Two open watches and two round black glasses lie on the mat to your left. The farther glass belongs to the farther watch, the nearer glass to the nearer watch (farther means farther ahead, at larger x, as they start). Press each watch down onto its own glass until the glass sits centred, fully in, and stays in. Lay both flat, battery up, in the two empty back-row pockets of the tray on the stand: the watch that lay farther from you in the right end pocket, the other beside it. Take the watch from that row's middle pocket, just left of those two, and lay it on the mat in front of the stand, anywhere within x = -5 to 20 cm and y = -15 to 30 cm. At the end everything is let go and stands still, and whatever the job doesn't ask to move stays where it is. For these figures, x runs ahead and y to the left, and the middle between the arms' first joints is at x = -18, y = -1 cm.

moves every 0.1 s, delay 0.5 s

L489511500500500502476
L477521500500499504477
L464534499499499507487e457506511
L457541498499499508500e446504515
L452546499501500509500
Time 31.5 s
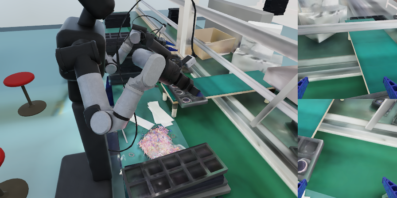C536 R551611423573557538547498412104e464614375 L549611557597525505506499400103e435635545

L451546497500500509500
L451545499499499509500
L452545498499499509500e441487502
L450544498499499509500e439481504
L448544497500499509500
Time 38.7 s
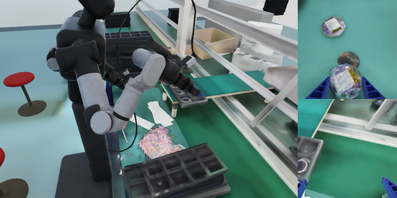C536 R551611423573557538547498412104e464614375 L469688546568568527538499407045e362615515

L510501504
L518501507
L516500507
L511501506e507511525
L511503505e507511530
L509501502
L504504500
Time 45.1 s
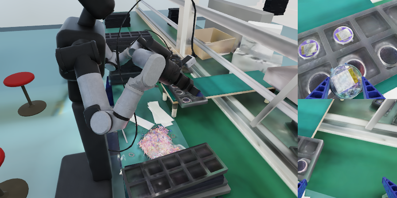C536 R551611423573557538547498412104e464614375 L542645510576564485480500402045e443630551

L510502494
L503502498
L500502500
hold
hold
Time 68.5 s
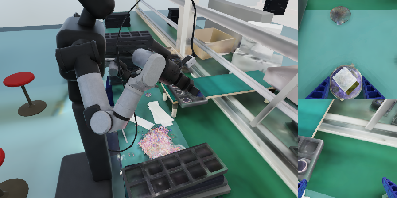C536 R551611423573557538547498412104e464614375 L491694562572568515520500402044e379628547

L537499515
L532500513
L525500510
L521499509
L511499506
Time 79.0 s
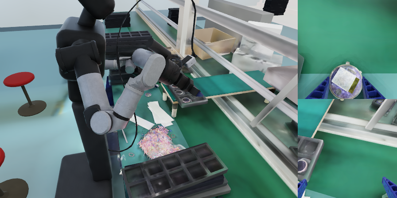C536 R551611423573557538547498412104e464614375 L519694571572567515521499402044e405635555

L499502499
L499502499
L499502499
L499502499
L499502499
L499502499
L499502499
L499502499
L499496499
L499490499
L500483494
L502477490
L503474483
L504473478
L504475479
L504479483
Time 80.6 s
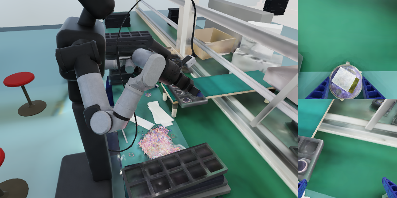C536 R551611423573557538547498412104e464614375 L518693570571569515520500402044e405635555

L503486491
L503492497
L502495502
L502496502
L502496502
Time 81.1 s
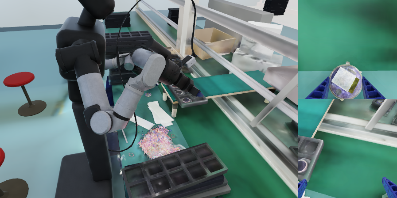C536 R551611423573557538547498412104e464614375 L518684561571569515520500402044e405636552

L502496502
L502496501
L501497502
hold
hold
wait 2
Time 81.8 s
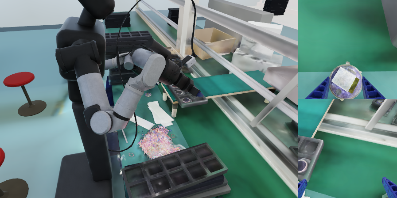C536 R551611423573557538547498412104e464614375 L519681559572568515520500402044e405637551

L498489491500502500490
L495477482500505500490
L492464470500510500490
L490457465500512500490
L490451462500512500490
L491449461500513500490
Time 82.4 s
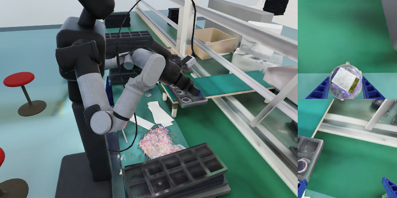C536 R551611423573557538547498412104e464614375 L519680559572568515520500402044e405636551

L499452457500513499490
L506457454501513499490
L522472450500512499490
L535484451500510499490
L542496454500508500490e553492492
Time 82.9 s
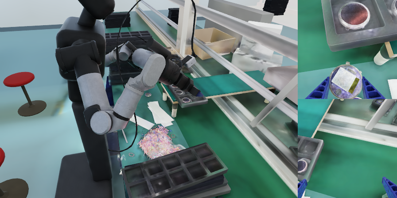C536 R551611423573557538547498412104e464614375 L514661543573569502503499400044e408635554

L545500456500508500490e550488493
L545503457501508501490
L545503456500507501490
L546503456500507500490
L545503457501507500490e543475488
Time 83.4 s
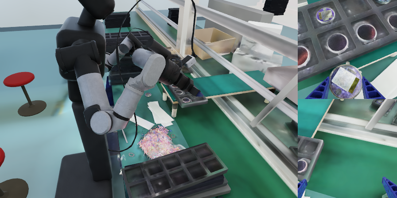C536 R551611423573557538547498412104e464614375 L521646522573568488485500401044e427635553

L544504458501507501490e543470490
L544503461502507500490
L537503466501506500490
L529504472501505501490e527473487
L522504481501503501490e522474494
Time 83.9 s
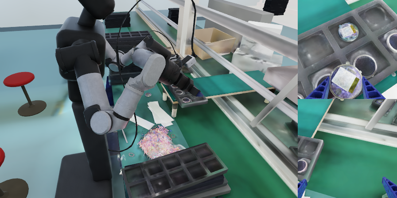C536 R551611423573557538547498412104e464614375 L546645497571567477471499404044e451627543

L519502487502502500490
L509503493
L502502497
L499502500
hold
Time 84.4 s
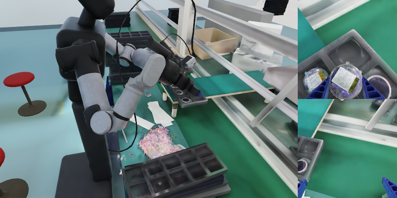C536 R551611423573557538547498412104e464614375 L565646478568567470461499408044e468615536

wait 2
L509507496500501501490
L517512492
L517511493500501500490
L511512496e508487498
L507512498e507488502
L506511501
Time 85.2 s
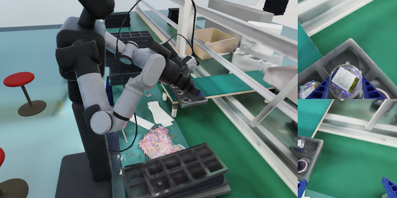C536 R551611423573557538547498412104e464614375 L568646476568567470460500408044e471610534

L504507500
L501506500
L500506500
L500508500e503494504
L500507500e504492505
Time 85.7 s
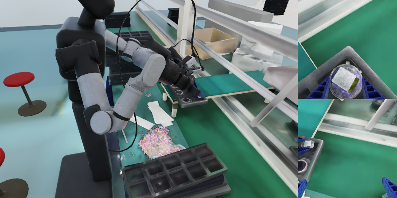C536 R551611423573557538547498412104e464614375 L575653472567567469458500409044e475605530

L501505503
L500505500
L500504500
L500503500
hold
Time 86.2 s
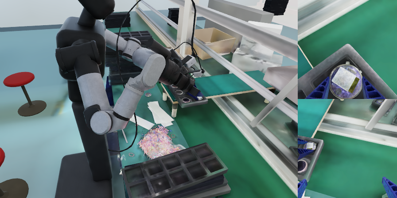C536 R551611423573557538547498412104e464614375 L575656472567567468458499409044e475604530

hold
hold
hold
hold
hold
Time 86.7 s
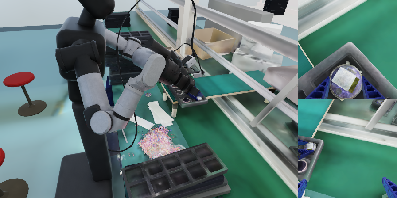C536 R551611423573557538547498412104e464614375 L575658472567567469458500409044e476603530

L500500500500500500514
L500500500500500500507
L500500500500500500505
hold
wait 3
L500493500
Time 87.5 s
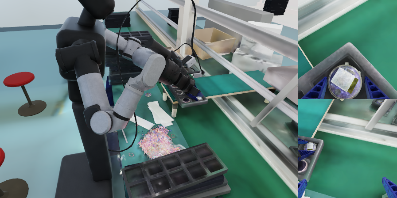C536 R551611423573557538547498412104e464614375 L575657472567567469458500409052e476603530

L500486500
L497476503
L494470505
L484469516e498493536
L475471525e493496547
L470473531
L468472526
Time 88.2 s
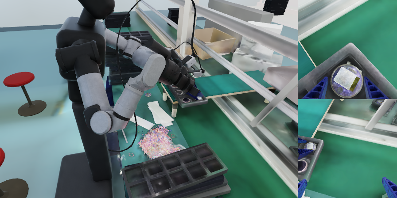C536 R551611423573557538547498412104e464614375 L575655473567568470458500409051e476602532

L482481515
L494493502
L498499496
L499499497
L499499498
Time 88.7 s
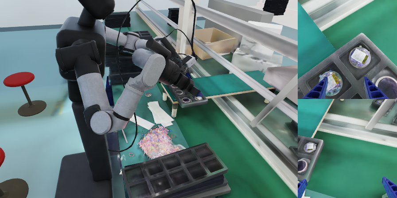C536 R551611423573557538547498412104e464614375 L566642484567568470459500409051e474600549

L499499498
hold
hold
hold
hold
hold
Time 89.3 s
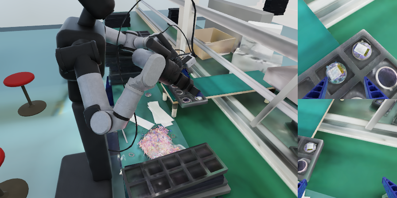C536 R551611423573557538547498412104e464614375 L562638488567568469458500409051e472600555

hold
hold
hold
hold
hold
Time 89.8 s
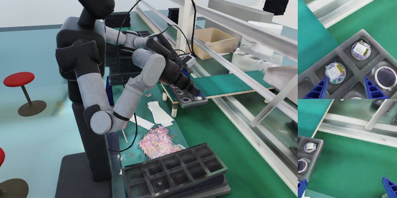C536 R551611423573557538547498412104e464614375 L562638488567567469458500409051e472600555

hold
hold
hold
